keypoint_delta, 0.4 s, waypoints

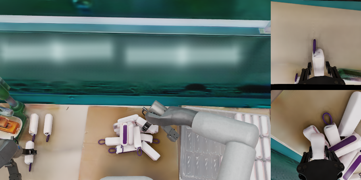R 67 1143 385, -15 98 11, -57 0 -82, 36. L -492 1172 253, -2 99 16, -99 0 -12, 44. Camera 1197, 1 89 45, 100 -1 0

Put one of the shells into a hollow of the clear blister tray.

R513468493484501471522500531 L525437522519509490536492500
